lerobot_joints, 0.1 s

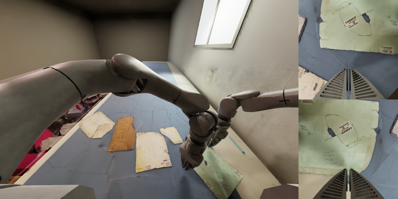R joints 57 -73 -158 -109 -2 3 56, 264 -377 38, 0 0 -100, 83 55 0, 6. L joints -29 -17 117 -83 -162 45 49, 133 -175 39, 0 0 -100, -83 -55 0, 5. Base. Camera -120 25 611, 87 0 -50, 0 -100 0
{"right_j1.pos": 57.5, "right_j2.pos": -73.2, "right_j3.pos": -158.1, "right_j4.pos": -109.5, "right_j5.pos": -2.3, "right_j6.pos": 2.9, "right_j7.pos": 56.5, "right_grip.pos": 5, "left_j1.pos": -29.0, "left_j2.pos": -16.6, "left_j3.pos": 116.9, "left_j4.pos": -82.9, "left_j5.pos": -162.5, "left_j6.pos": 44.5, "left_j7.pos": 49.5, "left_grip.pos": 5, "forward.pos": 0.0, "left.pos": 0.0, "turn_left.pos": 0.0}

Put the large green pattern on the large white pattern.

{"right_j1.pos": 57.5, "right_j2.pos": -73.2, "right_j3.pos": -158.1, "right_j4.pos": -109.5, "right_j5.pos": -2.2, "right_j6.pos": 2.9, "right_j7.pos": 56.5, "right_grip.pos": 5, "left_j1.pos": -28.9, "left_j2.pos": -16.6, "left_j3.pos": 117.0, "left_j4.pos": -82.9, "left_j5.pos": -162.5, "left_j6.pos": 44.5, "left_j7.pos": 49.5, "left_grip.pos": 4, "forward.pos": -1.3, "left.pos": -9.9, "turn_left.pos": -1.0}
